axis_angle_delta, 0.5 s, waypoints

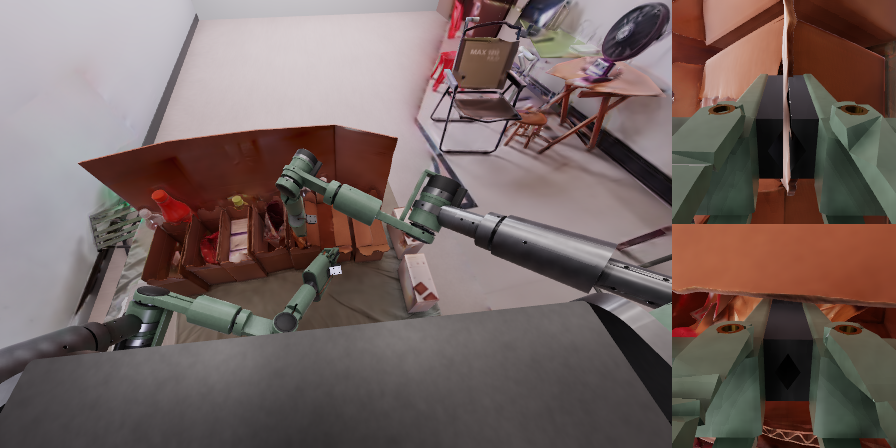R 551 78 177, 26 2 -97, -97 -2 -26, 0. L 452 -31 167, 75 -40 -53, -61 -8 -79, 2. Base. Head -6 57. Camera 109 -5 887, 54 -5 -84, -10 -100 -1

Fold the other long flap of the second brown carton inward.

right position: 0.1 -3.5 2.1; rotation: -0.37 -0.01 -0.93 0.3
left position: 0.0 0.0 0.0; gripper: 0.0
head: 0.1 -0.1
